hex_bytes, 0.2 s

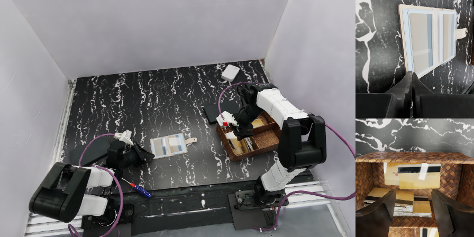R 231 794 426, -45 87 -18, -34 2 94, 52. L -140 873 364, 54 53 65, 65 -75 7, 0. Camera 891, -2 84 54, 100 2 0

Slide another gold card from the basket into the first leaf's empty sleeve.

7917F18AE7FB8018176C6800800800800800800FFF
